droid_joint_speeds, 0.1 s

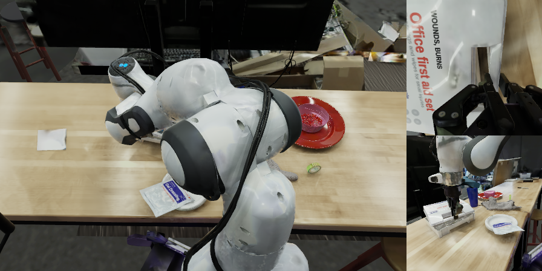R joints 28 5 27 -130 -20 141 -24, 349 444 77, 22 2 -98, -97 -4 -22, 19. Camera -212 1 908, 58 25 -78, 41 -91 0

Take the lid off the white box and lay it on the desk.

[0.00, -0.01, -0.01, -0.03, 0.02, 0.03, -0.02, 1.00]
